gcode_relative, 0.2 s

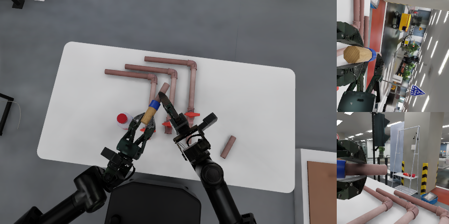R 581 17 191, 76 61 -21, -15 -15 -98, 25. L 491 52 198, 94 -33 -10, -30 -92 25, 32. Camera 358 -42 964, 20 3 -98, 14 -99 0

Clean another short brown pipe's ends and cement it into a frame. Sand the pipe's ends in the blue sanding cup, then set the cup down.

T1 G91 G1 X-0.1 Y0.3 Z0.0 A0.0 B0.0 C0.0 S0.0
T2 G91 G1 X-0.6 Y0.0 Z-0.1 A22.3 B-7.2 C-3.8 S0.0
